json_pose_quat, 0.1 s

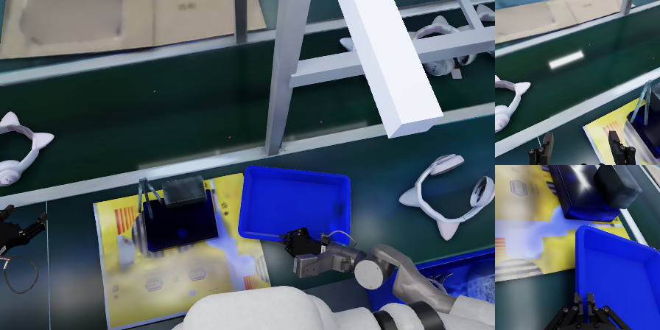R 229 -134 54, 49 68 -55, 86 -28 42, 5. L 366 429 281, 74 -34 -57, -42 -91 -1, 70. Camera 107 -9 1072, 32 -7 -94, -20 -98 0
{"right": {"position": [0.229, -0.134, 0.054], "rotation": [0.097, -0.651, -0.592, -0.465], "gripper": 0.005}, "left": {"position": [0.366, 0.429, 0.281], "rotation": [0.097, 0.866, -0.193, 0.451], "gripper": 0.070}}

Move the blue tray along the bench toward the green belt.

{"right": {"position": [0.251, -0.119, 0.048], "rotation": [0.133, -0.599, -0.644, -0.457], "gripper": 0.000}}
